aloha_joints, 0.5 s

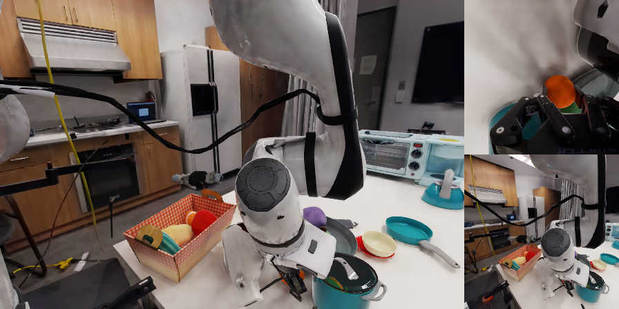R joints -37 30 27 -134 134 169 -120, 481 -56 38, 50 23 -84, 37 82 44, 47. Camera 117 -318 433, 60 75 -26, 78 -63 -3
[-0.649, 0.529, 0.465, -2.343, 2.332, 2.949, -2.088, 0.53]

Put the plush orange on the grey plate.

[-0.851, 0.227, 0.779, -2.572, 2.036, 3.022, -1.623, 0.08]
